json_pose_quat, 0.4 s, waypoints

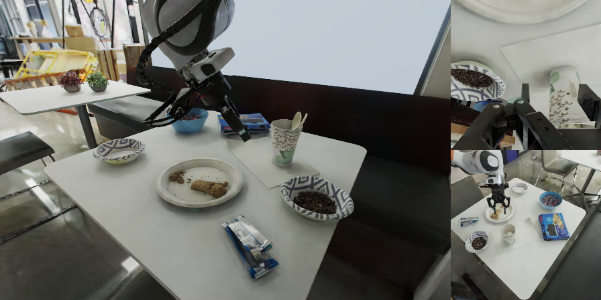R 559 21 126, -43 -38 -82, 68 -74 -2, 57. Camera 268 471 345, 55 -70 -45, -79 -62 0
{"arm": {"position": [0.559, 0.021, 0.126], "rotation": [0.101, 0.888, 0.350, -0.280], "gripper": 0.057}}

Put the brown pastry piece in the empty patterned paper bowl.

{"arm": {"position": [0.616, 0.138, 0.067], "rotation": [0.019, 0.978, 0.165, -0.123]}}
